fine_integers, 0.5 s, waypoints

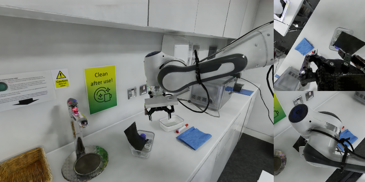R 556 188 191, -2 -22 -98, 67 72 -17, 87. Camera 165 658 555, 74 -59 -33, -62 -78 1
55624,18817,19079,11089,28522,-3213,8682

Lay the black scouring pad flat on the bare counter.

67744,25150,18241,16281,24843,-3108,8682
